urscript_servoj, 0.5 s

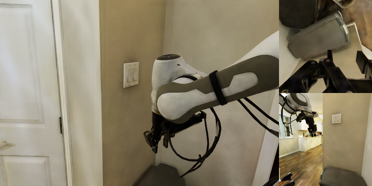R joints 0 -34 15 -152 -2 127 17, 390 73 293, 17 -13 -98, 5 99 -13, 45. Camera -43 476 663, 79 -55 -27, -57 -82 2
servoj([-0.0052, -0.5912, 0.2620, -2.6519, -0.0336, 2.2079, 0.3046])
rq_move(125)

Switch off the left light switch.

servoj([-0.0045, -0.4231, 0.0770, -2.3315, -0.0089, 2.3341, -0.0156])
rq_move(254)
